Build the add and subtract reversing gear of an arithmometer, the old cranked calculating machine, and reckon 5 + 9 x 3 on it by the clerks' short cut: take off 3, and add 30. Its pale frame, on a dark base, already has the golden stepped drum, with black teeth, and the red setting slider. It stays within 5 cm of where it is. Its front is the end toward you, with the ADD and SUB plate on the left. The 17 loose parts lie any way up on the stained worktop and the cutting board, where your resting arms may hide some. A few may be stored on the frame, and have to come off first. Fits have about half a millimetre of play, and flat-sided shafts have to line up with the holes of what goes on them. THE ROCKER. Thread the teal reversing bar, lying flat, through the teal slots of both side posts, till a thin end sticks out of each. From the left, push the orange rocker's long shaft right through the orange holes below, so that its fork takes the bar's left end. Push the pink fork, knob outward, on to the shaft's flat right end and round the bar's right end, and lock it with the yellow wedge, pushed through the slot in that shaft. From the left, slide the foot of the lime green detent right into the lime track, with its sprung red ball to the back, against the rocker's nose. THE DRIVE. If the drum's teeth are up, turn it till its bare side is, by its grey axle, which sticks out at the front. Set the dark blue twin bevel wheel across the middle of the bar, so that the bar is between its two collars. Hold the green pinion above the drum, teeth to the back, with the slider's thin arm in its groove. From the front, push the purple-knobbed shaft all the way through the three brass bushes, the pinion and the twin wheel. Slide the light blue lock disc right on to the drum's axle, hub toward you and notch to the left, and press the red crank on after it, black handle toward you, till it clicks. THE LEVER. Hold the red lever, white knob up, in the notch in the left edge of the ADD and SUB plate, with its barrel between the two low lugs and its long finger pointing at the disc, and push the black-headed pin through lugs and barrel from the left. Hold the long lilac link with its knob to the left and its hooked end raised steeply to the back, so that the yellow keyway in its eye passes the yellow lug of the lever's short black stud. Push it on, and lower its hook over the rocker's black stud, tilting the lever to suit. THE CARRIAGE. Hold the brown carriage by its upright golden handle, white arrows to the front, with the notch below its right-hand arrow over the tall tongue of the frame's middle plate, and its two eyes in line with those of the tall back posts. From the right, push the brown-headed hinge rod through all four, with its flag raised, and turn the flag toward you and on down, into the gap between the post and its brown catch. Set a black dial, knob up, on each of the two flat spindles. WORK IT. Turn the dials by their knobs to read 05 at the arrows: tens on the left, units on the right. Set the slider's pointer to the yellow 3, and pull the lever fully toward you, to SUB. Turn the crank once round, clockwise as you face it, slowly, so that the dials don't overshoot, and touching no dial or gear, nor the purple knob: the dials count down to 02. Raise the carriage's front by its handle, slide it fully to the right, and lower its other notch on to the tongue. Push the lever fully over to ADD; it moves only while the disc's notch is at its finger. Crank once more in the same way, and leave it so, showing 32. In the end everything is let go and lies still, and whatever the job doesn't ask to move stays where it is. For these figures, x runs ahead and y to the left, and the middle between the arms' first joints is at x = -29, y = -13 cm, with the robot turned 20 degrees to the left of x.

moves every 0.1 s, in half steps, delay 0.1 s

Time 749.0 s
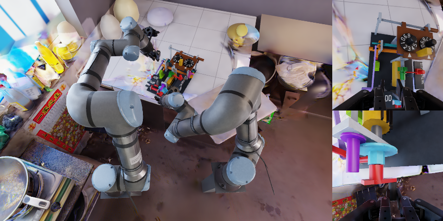C562 R484760403467584544575551458016 L482709451535592517585476454027

R490502505
R490502505
R490502505
R490500505
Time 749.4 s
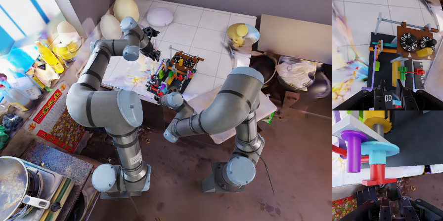C562 R483760404467584544575551458016 L482709451535592517585476454027

R492500503
R492500503
R492500503
R490500505
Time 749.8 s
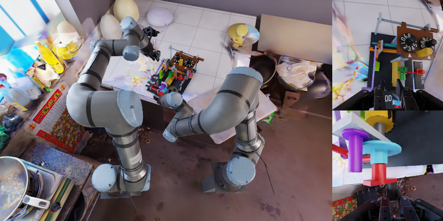C562 R482760404467584544575551458016 L482709451535592517585476454027

R490500505
R490502505
R493500505
R495500503
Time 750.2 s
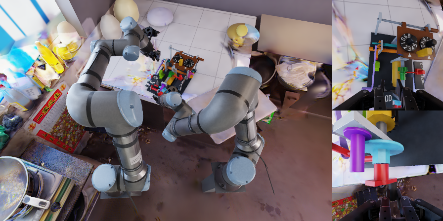C562 R481761405467584544575551458016 L482709451535592517585476454027

hold
hold
hold
hold
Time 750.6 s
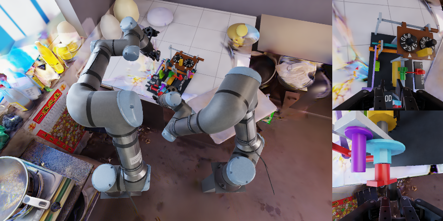C562 R481761405467584544575551458016 L482709451535592517585476454027

R500500500500500500514
R500500500500500500510
R500500500500500500510
R500500500500500500510
